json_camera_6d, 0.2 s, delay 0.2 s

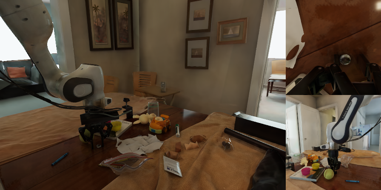R -198 217 741, 0 96 27, -92 11 -39, 39. Camera 415, -1 -96 -26
{"arm": {"position": [-0.198, 0.217, 0.741], "rotation": [0.400, 0.248, -0.882, -0.916, 0.106, -0.386], "gripper": 0.039}}

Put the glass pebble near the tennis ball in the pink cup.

{"arm": {"position": [-0.192, 0.215, 0.742], "rotation": [0.403, 0.237, -0.884, -0.915, 0.110, -0.387], "gripper": 0.000}}
